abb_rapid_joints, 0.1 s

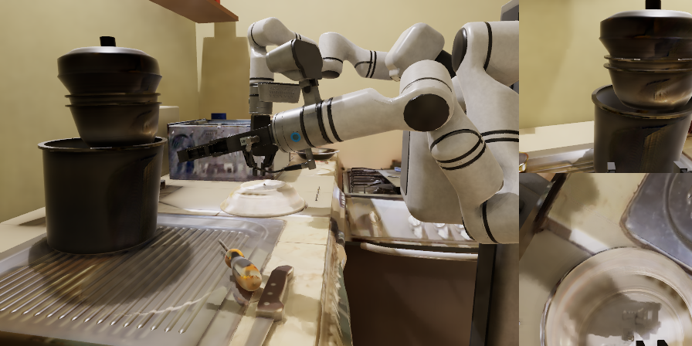R joints 101 92 -117 -33 -100 -101 102, 411 -31 88, 4 3 -100, 85 52 5, 15. L joints -1 -108 43 121 107 75 -152, 430 327 182, 94 -25 -25, -25 -97 1, 62. Camera 213 907 262, 20 -96 -18, -98 -20 -1
T_ROB_R: MoveAbsJ [101.5,91.8,-117.2,-33.0,-99.6,-101.1,102.2], vmax, fine, tool0;
T_ROB_R: g_MoveTo 15.4;
T_ROB_L: MoveAbsJ [-1.0,-108.0,42.8,121.3,107.2,74.5,-151.8], vmax, fine, tool0;
T_ROB_L: g_MoveTo 62.0;

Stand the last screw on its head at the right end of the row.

T_ROB_R: MoveAbsJ [105.7,94.2,-118.0,-24.9,-100.1,-101.1,97.2], vmax, fine, tool0;
T_ROB_R: g_MoveTo 15.8;
